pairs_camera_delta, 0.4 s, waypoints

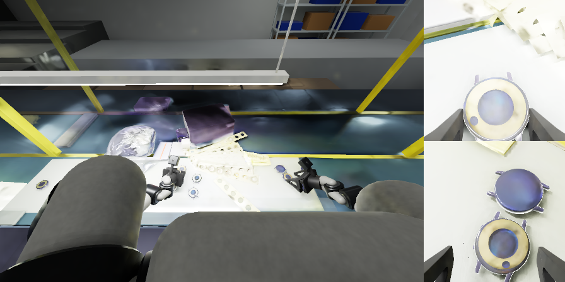R 391 178 726, -44 5 90, 80 -42 42, 61. L -164 159 782, 25 -15 96, 95 22 -21, 47. Base. Camera 685, -1 -70 -72

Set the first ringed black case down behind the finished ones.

R: position x=+0 y=+0 z=+0 grip=+2 | L: position x=+2 y=+1 z=+0 rotation rx=-0.2 ry=+0.1 rz=+0.1 grip=+13 | base forward=+0 left=+0 turn_left=+0.0
